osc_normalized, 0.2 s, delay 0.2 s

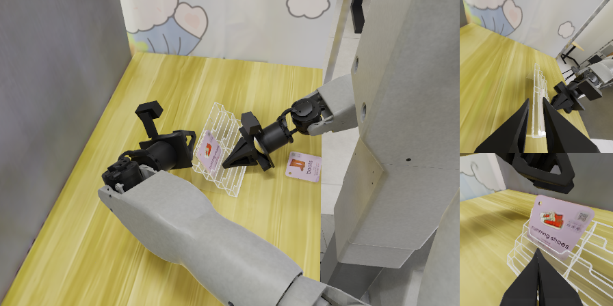R 364 -20 46, 81 48 -34, 51 -86 0, 0. L 448 -15 130, -30 -88 -37, -89 12 45, 23. Camera 290 517 740, 8 -63 -77, -99 -12 0

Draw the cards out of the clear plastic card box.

[0.001, -0.003, 0.000, 0.000, 0.000, 0.000, 1.00, -0.025, -0.003, -0.036, 0.003, 0.002, 0.004, 0.48]
